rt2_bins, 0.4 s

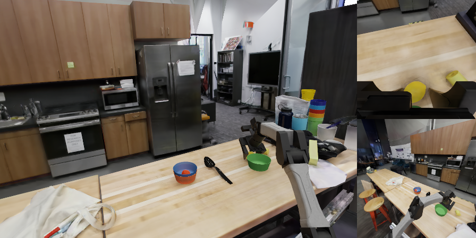R 516 -242 15, 58 -14 -80, -27 -96 -2, 74. Camera -213 547 572, 87 -41 -29, -44 -90 -6

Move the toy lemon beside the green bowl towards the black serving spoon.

0 128 128 128 129 128 128 0
